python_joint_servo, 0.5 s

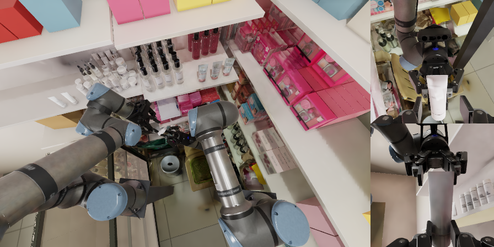R joints 111 -6 87 -318 -39 55, 337 192 -80, 4 84 53, 100 0 -7, 26. L joints 76 -97 140 -139 -123 75, 340 207 2, -5 -55 -83, -100 2 5, 51. Camera 76 2 650, 41 9 -91, 9 -99 -6
right.servo_j([1.944, -0.105, 1.510, -5.545, -0.684, 0.957])
right.gripper.move(0.026)
left.servo_j([1.323, -1.699, 2.451, -2.418, -2.145, 1.302])
left.gripper.move(0.051)

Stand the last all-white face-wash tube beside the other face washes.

right.servo_j([1.944, -0.137, 1.491, -5.573, -0.669, 0.975])
right.gripper.move(0.000)
